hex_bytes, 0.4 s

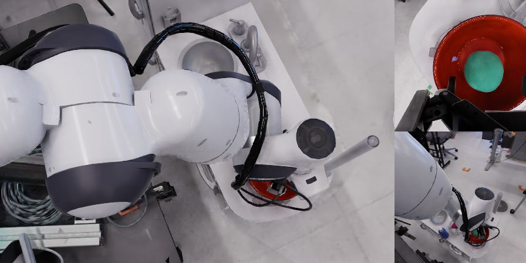R 196 1100 159, -1 100 0, 37 0 93, 80. Camera 1218, 0 98 22, 100 0 0

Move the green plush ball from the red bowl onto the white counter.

7FB7FC802800800800147
